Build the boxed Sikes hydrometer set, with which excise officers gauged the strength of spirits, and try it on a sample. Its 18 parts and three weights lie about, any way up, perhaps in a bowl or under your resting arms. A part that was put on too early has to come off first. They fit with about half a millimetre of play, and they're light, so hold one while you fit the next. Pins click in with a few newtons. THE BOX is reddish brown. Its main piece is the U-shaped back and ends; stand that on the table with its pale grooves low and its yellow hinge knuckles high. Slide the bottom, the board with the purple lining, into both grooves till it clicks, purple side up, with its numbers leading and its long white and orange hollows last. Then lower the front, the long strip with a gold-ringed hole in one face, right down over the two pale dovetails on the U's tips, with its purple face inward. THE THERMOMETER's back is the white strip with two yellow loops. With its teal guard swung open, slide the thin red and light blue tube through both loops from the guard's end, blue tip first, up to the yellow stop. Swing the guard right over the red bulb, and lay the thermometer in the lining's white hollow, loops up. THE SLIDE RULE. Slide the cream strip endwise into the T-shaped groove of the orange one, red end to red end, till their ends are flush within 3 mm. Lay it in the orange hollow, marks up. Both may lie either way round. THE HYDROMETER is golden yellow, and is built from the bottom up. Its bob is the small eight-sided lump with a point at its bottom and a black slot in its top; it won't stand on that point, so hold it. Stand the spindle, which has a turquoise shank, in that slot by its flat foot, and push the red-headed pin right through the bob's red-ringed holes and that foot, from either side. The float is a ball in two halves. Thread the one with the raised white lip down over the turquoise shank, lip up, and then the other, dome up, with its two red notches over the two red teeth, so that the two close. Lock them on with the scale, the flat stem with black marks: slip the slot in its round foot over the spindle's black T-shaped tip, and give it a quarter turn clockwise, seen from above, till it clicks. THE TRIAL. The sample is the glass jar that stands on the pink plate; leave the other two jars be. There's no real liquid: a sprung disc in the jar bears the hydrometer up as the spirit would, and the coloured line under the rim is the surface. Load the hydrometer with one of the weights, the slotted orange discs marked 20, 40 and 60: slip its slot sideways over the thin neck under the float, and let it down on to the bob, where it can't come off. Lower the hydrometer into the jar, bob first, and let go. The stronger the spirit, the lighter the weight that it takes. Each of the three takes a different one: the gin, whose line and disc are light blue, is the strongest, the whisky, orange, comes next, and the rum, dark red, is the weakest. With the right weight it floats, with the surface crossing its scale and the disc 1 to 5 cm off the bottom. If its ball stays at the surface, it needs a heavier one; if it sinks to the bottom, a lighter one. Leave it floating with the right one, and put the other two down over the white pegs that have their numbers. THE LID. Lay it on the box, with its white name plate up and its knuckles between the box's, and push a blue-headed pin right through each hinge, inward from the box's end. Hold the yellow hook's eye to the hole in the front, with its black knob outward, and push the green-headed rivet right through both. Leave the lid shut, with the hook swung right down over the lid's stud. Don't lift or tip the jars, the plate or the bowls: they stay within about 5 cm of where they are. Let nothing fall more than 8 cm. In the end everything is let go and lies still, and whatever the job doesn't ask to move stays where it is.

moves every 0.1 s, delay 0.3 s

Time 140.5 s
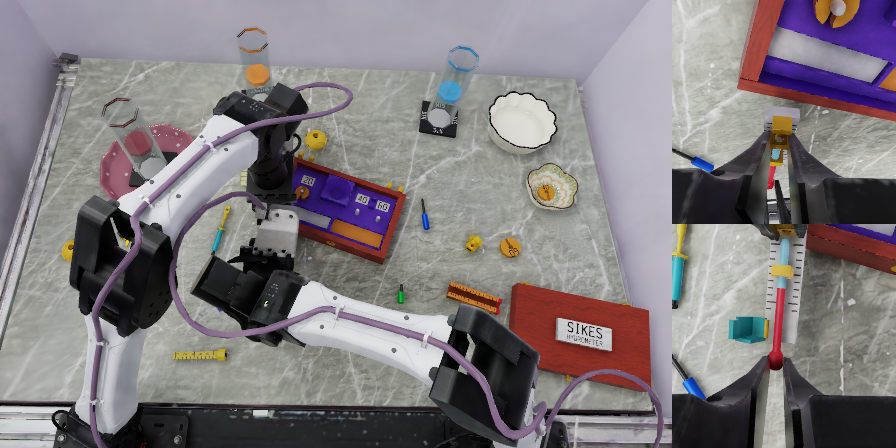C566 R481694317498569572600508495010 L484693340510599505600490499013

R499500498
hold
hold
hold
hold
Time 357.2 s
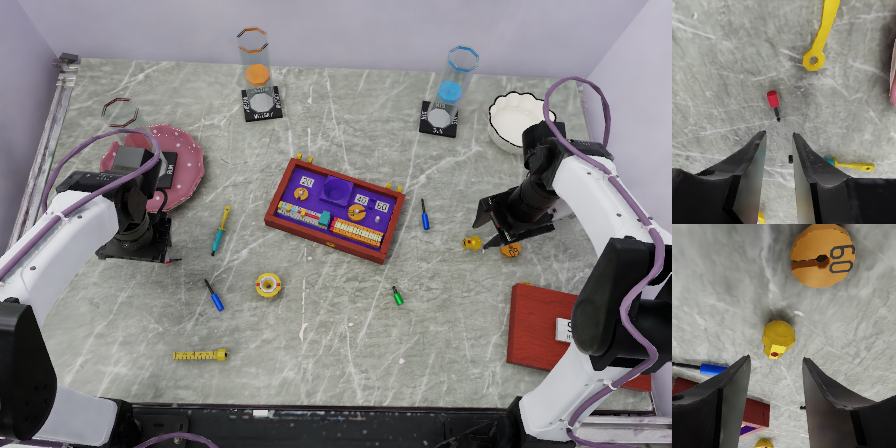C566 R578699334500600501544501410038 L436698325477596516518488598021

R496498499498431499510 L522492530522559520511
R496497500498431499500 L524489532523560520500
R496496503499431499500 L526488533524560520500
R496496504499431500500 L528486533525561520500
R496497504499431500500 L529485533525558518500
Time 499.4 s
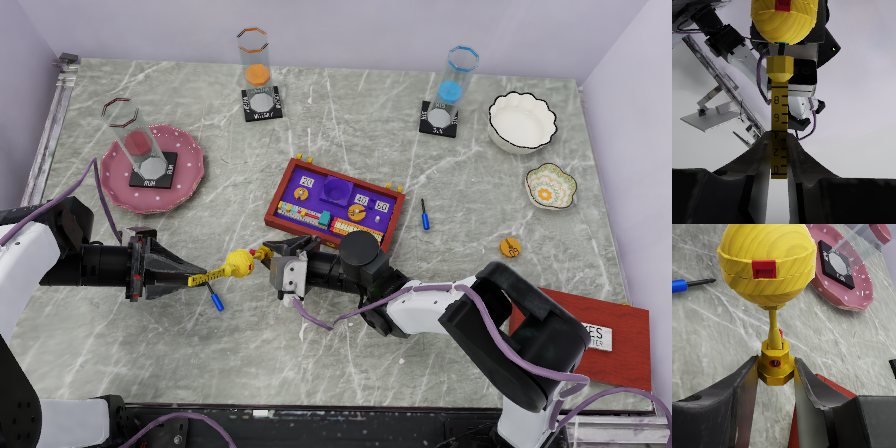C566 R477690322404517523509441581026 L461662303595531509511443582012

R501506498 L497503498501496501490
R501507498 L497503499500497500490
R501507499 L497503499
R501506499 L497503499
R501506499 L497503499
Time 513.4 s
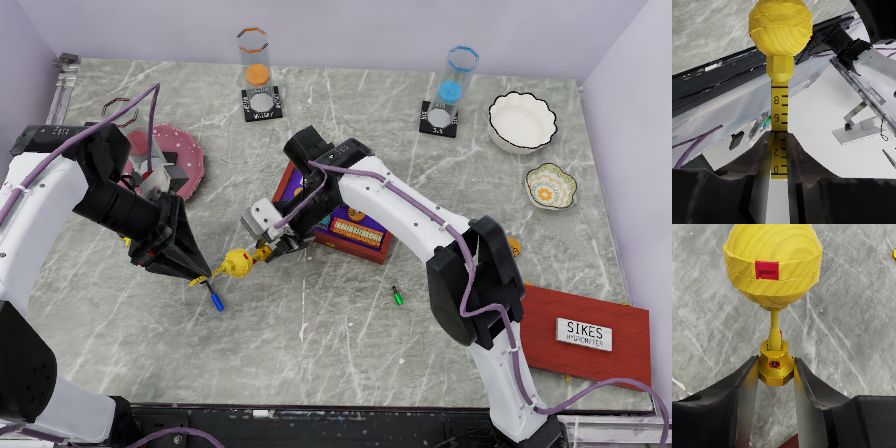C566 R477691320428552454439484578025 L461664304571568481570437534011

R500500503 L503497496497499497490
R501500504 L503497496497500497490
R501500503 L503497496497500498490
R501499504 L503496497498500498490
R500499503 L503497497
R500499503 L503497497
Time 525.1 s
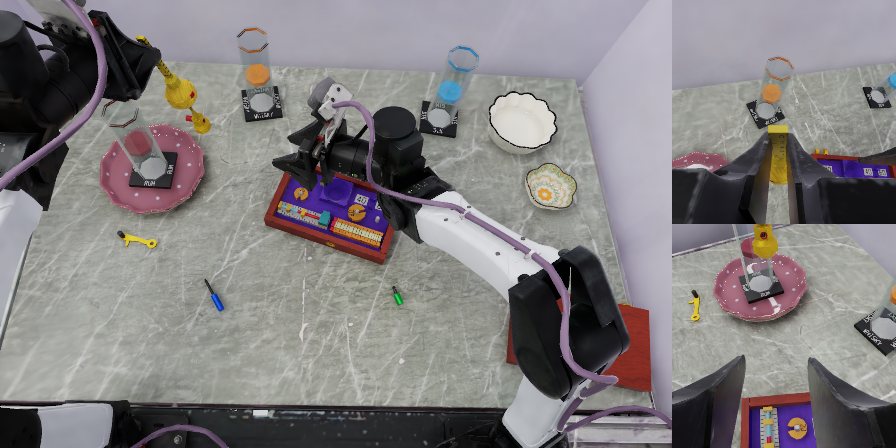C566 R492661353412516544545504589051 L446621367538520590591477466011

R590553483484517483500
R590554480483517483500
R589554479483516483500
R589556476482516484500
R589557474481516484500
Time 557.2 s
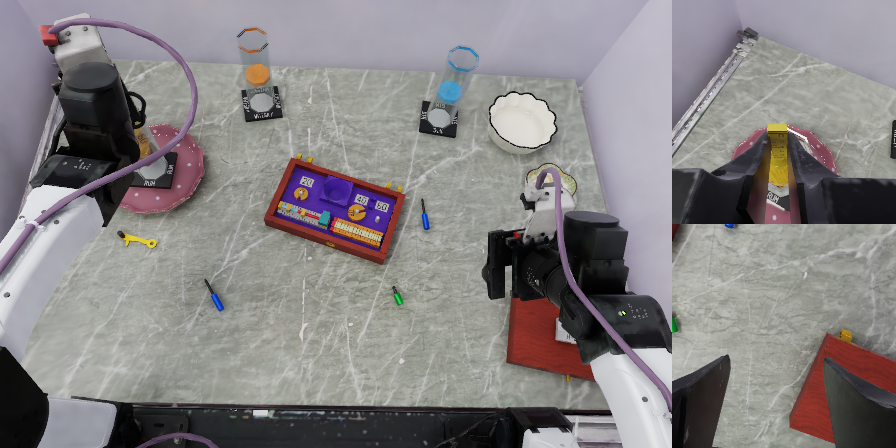C566 R576673311491576564599498516064 L420647372460528587591499542034

R541527466477451479500 L511489490
R541527462475445478500 L516481477500503499500
R543527460474441478500 L521476465500503499500
R544526460474441479500 L521496451492510498500
R545525460473443479500 L517523440483516498500
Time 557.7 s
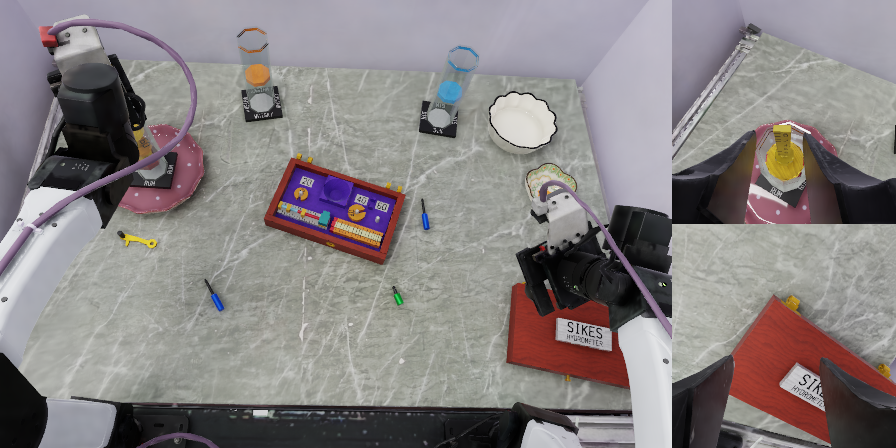C566 R594679304492590543584483551064 L420646369460529587591500542037

R536520465477452482500 L515554433473522498500
R527515471480461486500 L520573431467528498500
R516512476484472491500 L521578431464531498533
R509513478486481495500 L523576429464533497533
R502513480488488499500 L523569432467532497524
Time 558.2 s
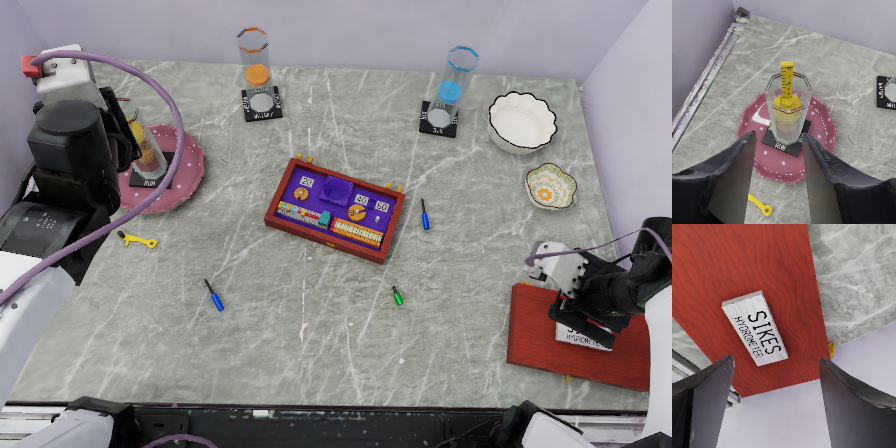C566 R611685295500599517538485591064 L426645347475538589596501527037

R497513481489493501500 L524564435469531496500
R494514482490496503500 L521553447474527497500
R493514482491498504500 L518543458478522497500
R492514482491499504500 L514532471484517497500
R492514482491500504500 L511525479488513497500
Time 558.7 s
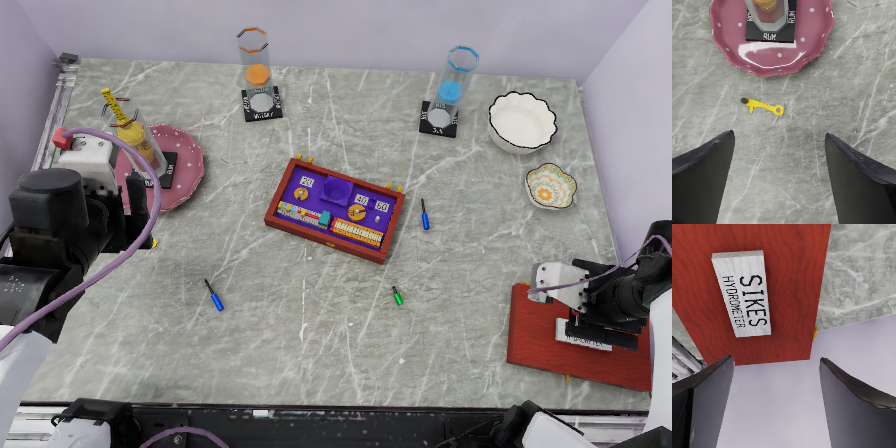C566 R616684294506599513522486597064 L430665323501566575600504495069

R492513483492500504500 L508519486492509498500
R494509487494500503500 L506515491494506498500
R496504493497500502500 L505513494495505499500
R498500497 L504513496495504499500
L504513496495504499500
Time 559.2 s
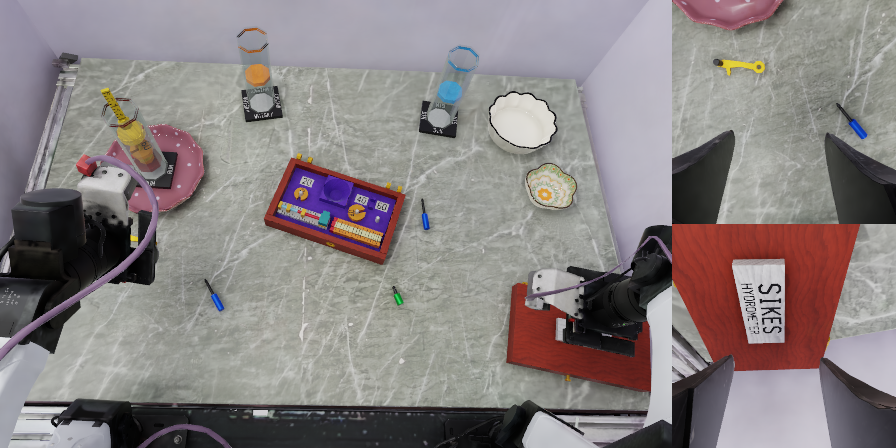C566 R614688290502600506521493597064 L432670316510574567599502484069

L504512496495504498500
L504511496496503498500
L502508498497502499500
L501504499
hold
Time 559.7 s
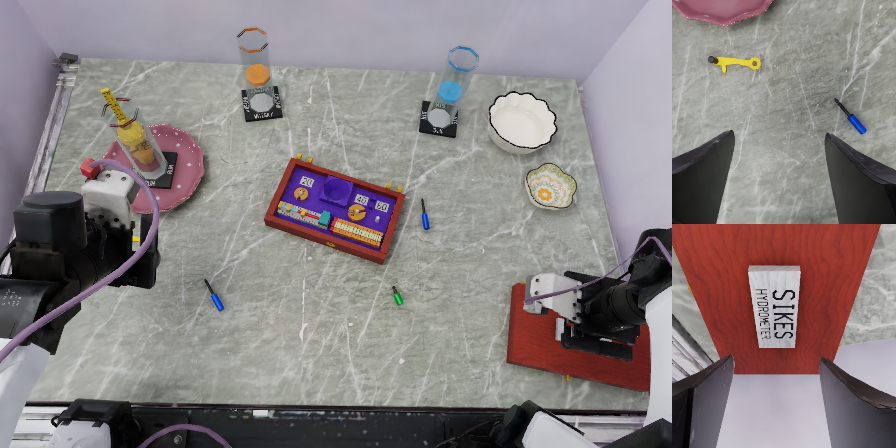C566 R613688289501600505521495598064 L433671315512575565598501481069

hold
hold
hold
hold
R501507501500500500494
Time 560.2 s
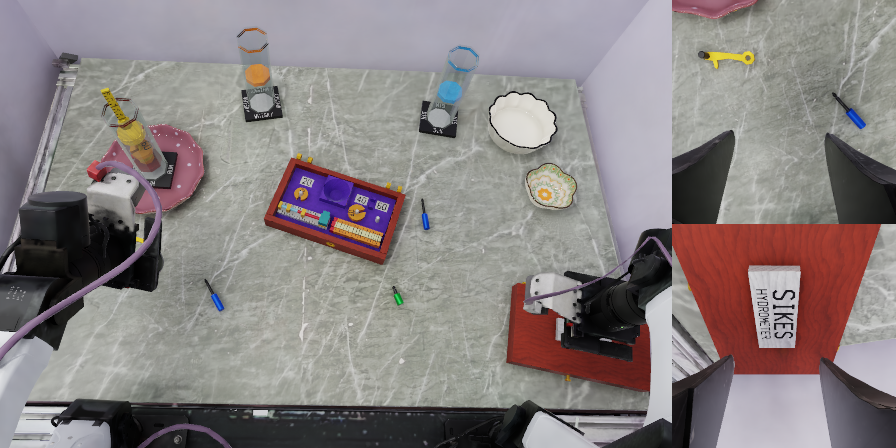C566 R613688289501600505521495598064 L433673315513577563598500480069

R501514501499500500494
R501522501499500500495
R502524502
R504518505
R505515507
R505513507
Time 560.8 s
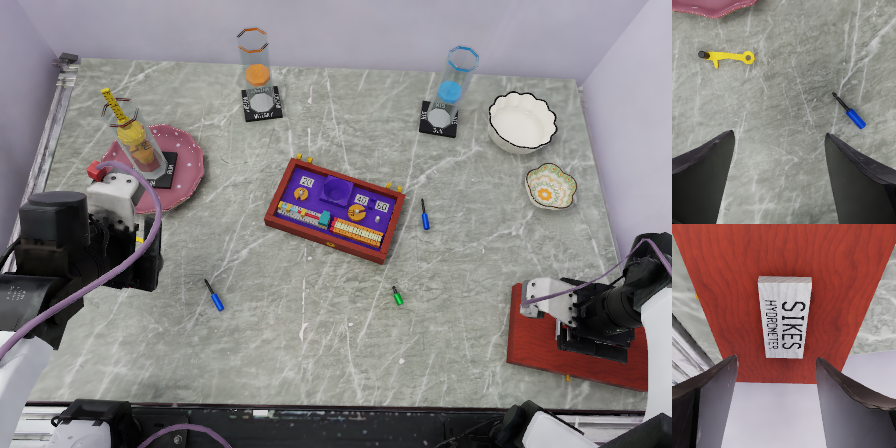C566 R612693287499600502521499598058 L433673315513577563598500480069

R504514506
R504513505
R504512505
R504511505
R504510505
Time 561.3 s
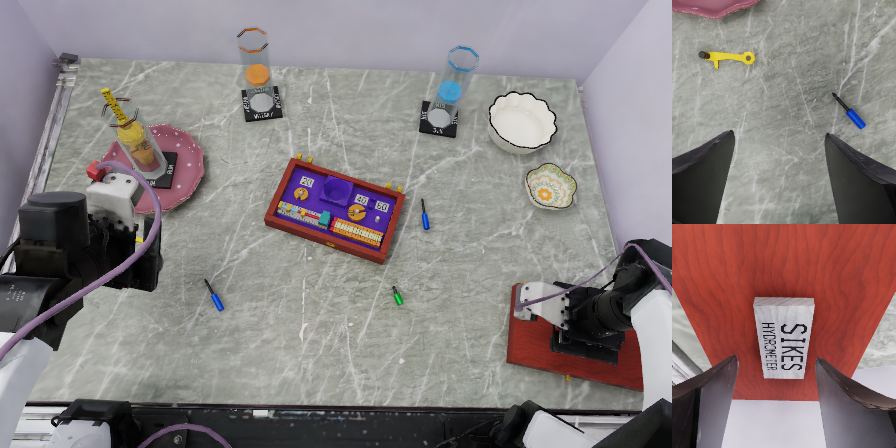C566 R612697288500600502521498598058 L433673315513577563598500480069

R503510505
R503507504
R503505503
R503503504
R502503503
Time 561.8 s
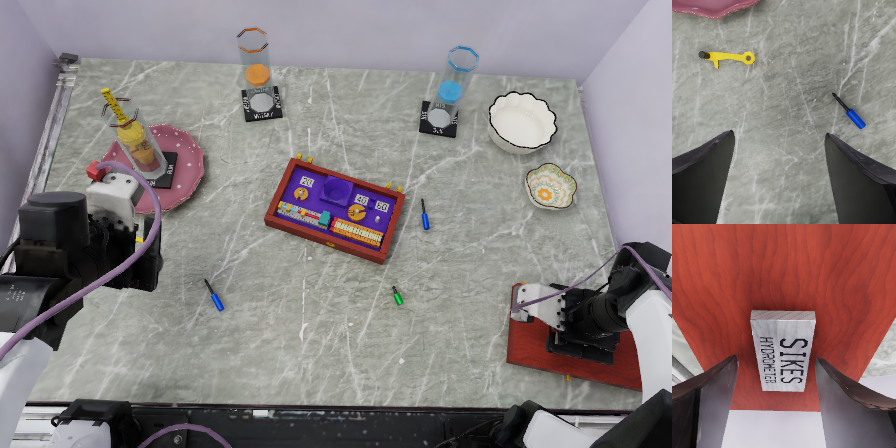C566 R613700288500600503522497598058 L433673315513577563598500480069

R502503503
R502503502
R502503502
R501502501
hold
hold
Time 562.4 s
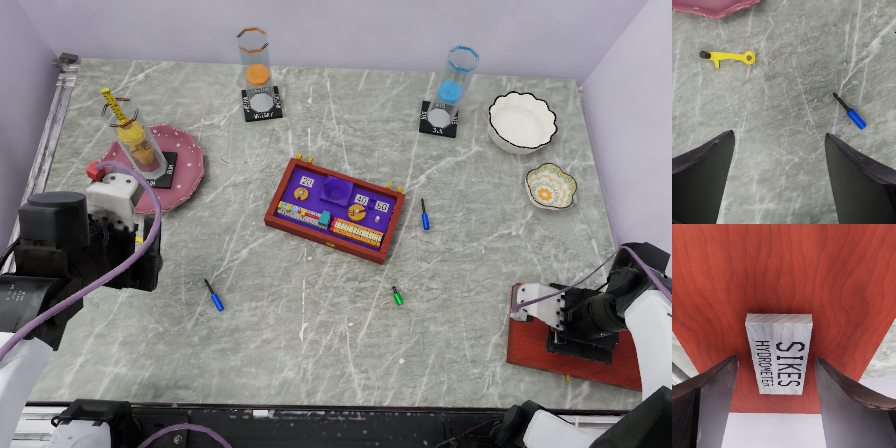C566 R613701289501600503522497598058 L433673315513577563598500480069

hold
hold
R500500500499499500465
R500500500499499500465
R500500500500500500475
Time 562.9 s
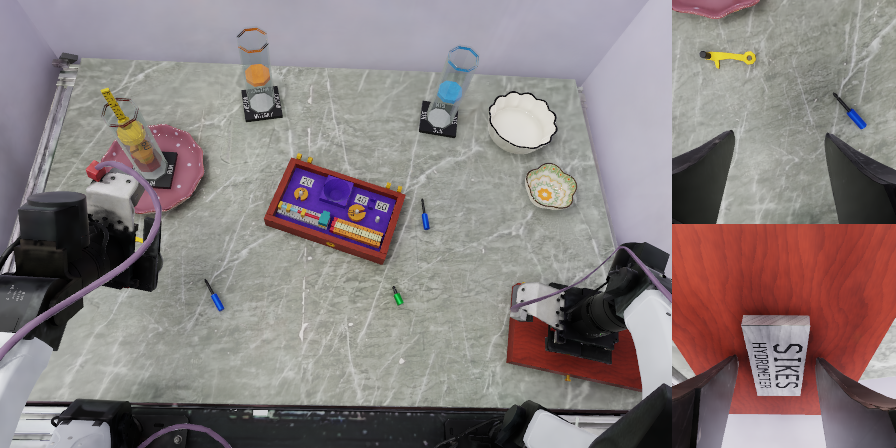C566 R613701289501600504522496598058 L433673315513577563598500480069

R500500500500500500486
R500500500500500500486
R500500500500500500486
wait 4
R496493502
R493486505
R484481511
R475477516500503501490
R458480529502507500490
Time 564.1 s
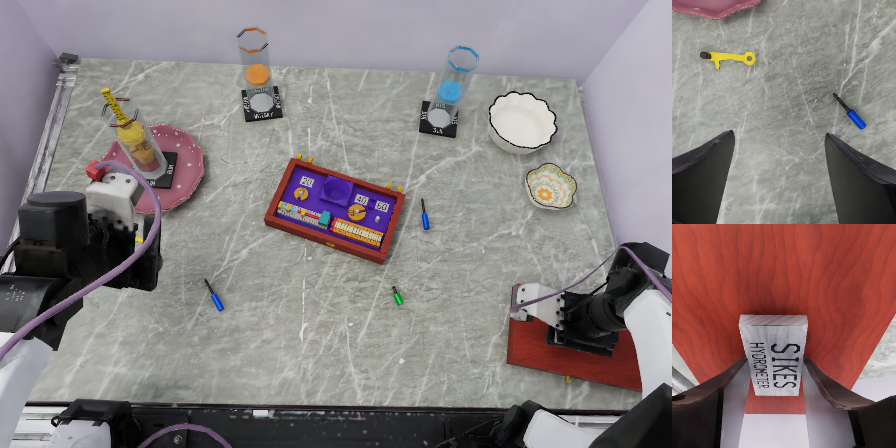C566 R613701289501600503521496598038 L433673315513577563598500480069

R445485537502511500490
R440492539501514500490
R443494537502517500490
R460494529503518500490
R472494525505516500490
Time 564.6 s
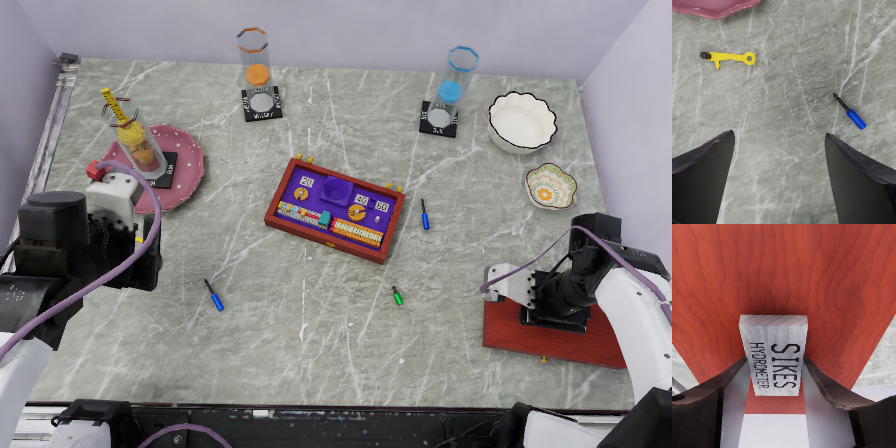C566 R596698300500600502516498599038 L433673315513577563598500480069

R484498519505513500490
R489502517505510500490
R492503515505507500490
R494503514506505500490
R495501512505504500490
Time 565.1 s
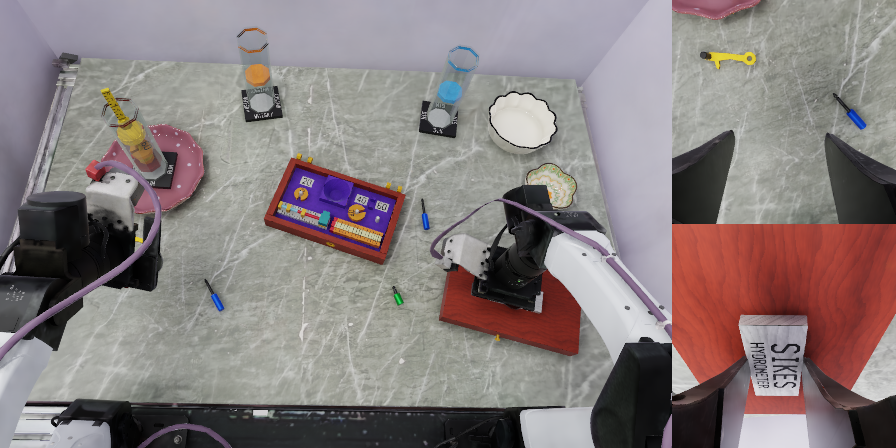C566 R585700306500600499529501596038 L433673315513577563598500480069

R496500509504503500490
R496500507503502501490
R496499505
R496499505
R496499504
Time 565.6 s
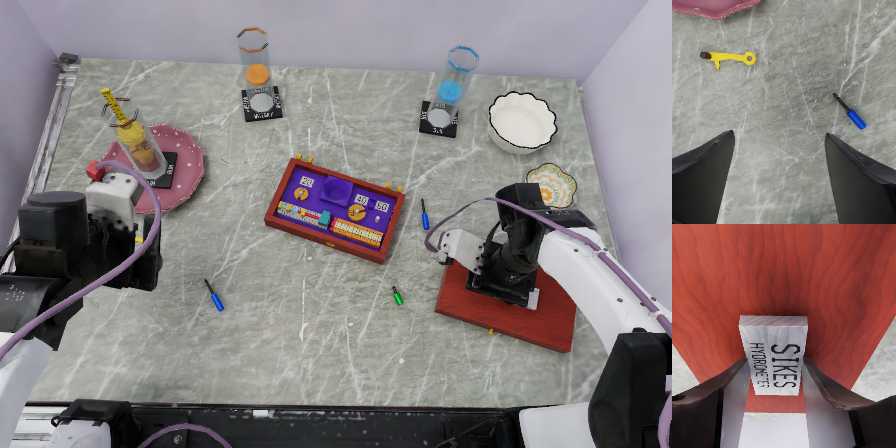C566 R585701309503600502532497595038 L433673315513577563598500480069

R496499504
R496499503
R497499502
R498499502
R498499502
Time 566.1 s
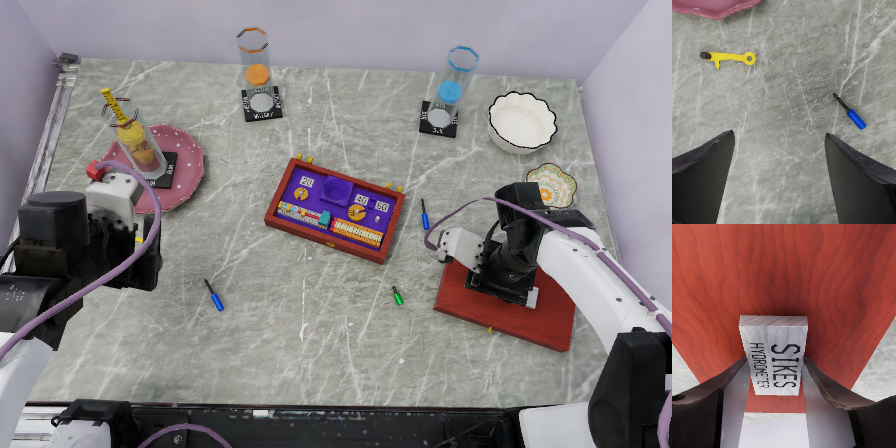C566 R584701309503600503533496594038 L433673315513577563598500480069

R498499502
R498499502
R498499502
R499499502
R499499502
R499499502
R499499502
R499499502
R499499502
R499499501
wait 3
R500499501500499500522
R500499501500499500522
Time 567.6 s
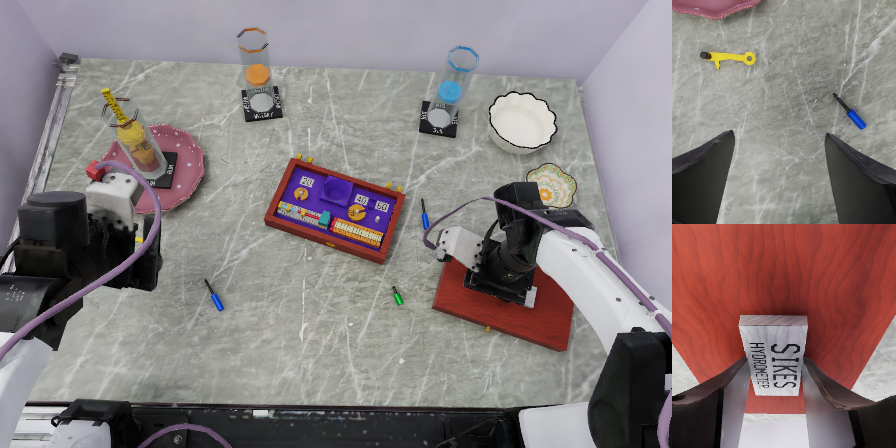C566 R584701310502600503533496594038 L433673315513577563598500480069

R501499500500500499520
R504500498
R504500497499500497500
R504500497499500497500
R504500497499500497500
